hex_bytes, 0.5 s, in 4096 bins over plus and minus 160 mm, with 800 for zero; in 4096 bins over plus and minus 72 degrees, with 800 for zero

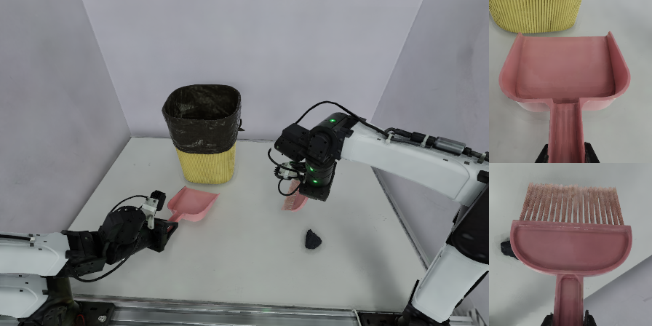R 202 474 429, 24 90 36, 37 -43 82, 21. L -205 593 394, 43 54 72, 90 -18 -40, 26. Camera 682, 1 66 75, 100 -2 0

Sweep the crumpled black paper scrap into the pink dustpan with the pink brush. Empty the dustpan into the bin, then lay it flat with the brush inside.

2CA981A829CE88D4ADFFF626E26A35594737A79FFF
